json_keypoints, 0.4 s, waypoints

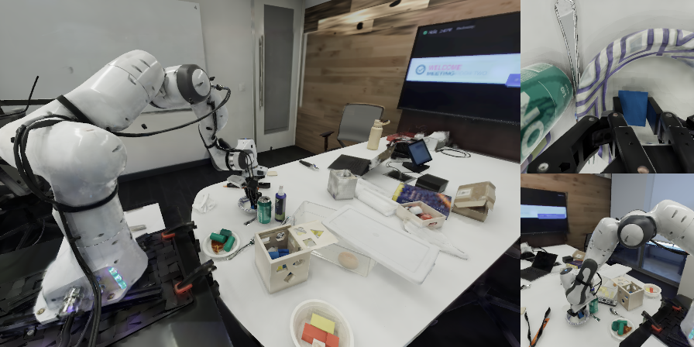R 560 266 23, 0 -21 -98, -4 98 -21, 30. Camera 126 -511 649, 46 77 -44, 86 -52 0
{"arm": {"points": [560.1, 290.4, 140.4, 561.0, 241.2, 28.1, 558.9, 290.2, 17.8]}}

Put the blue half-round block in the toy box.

{"arm": {"points": [561.3, 278.9, 273.9, 557.9, 245.3, 158.3, 556.0, 265.0, 154.4]}}
